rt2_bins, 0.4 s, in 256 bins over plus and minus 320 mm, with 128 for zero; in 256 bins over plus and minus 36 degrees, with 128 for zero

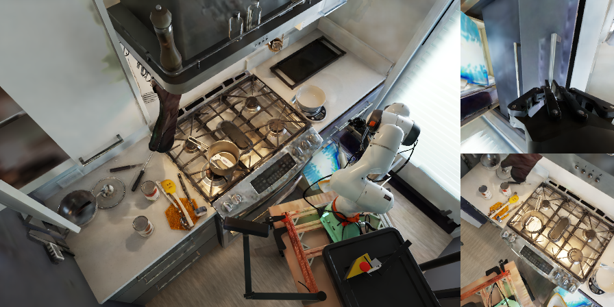R 573 -383 -73, 76 39 -53, 48 23 85, 13. Camera -321 627 1531, 47 -11 -88, -24 -97 0

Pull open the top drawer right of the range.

0 107 118 128 127 128 128 254
